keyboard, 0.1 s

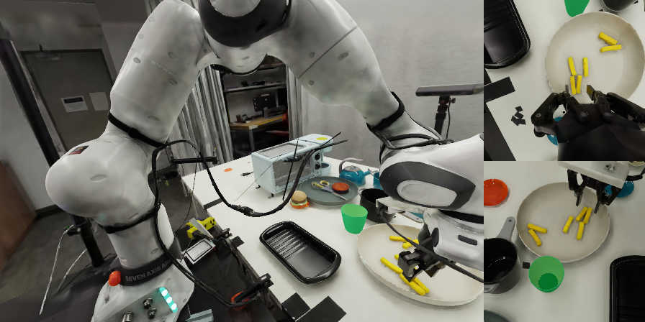R 344 454 339, -3 97 25, 99 0 13, 49. Camera 504, -5 32 95, 99 16 0

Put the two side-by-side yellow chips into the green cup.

> f3
